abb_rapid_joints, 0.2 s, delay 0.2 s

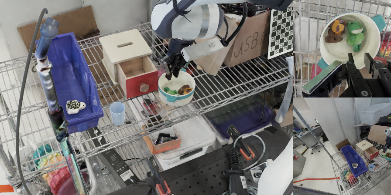R joints -14 38 8 -108 5 146 -25, 634 -44 85, 3 15 -99, -22 97 14, 27. Camera -109 351 856, 64 -26 -73, -38 -93 0
MoveAbsJ [-14.2,38.1,8.3,-108.2,5.4,146.3,-25.1], vmax, fine, tool0;
g_MoveTo 27.0;

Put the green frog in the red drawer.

MoveAbsJ [-12.7,46.0,7.7,-105.1,4.2,151.3,-24.6], vmax, fine, tool0;
g_MoveTo 26.8;
